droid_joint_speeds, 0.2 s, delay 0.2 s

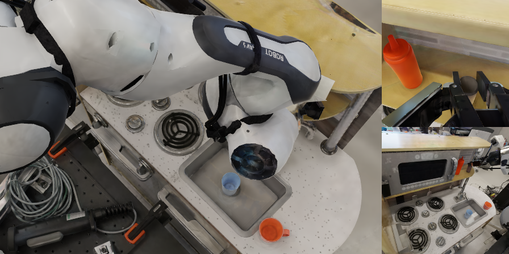R joints -4 34 -13 -108 110 145 51, 722 -139 305, 77 29 -57, 35 -94 -1, 27. Camera 229 -361 1155, 29 32 -90, 74 -67 0

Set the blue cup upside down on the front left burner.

[0.01, -0.01, 0.00, 0.00, 0.00, 0.00, 0.01, 0.11]
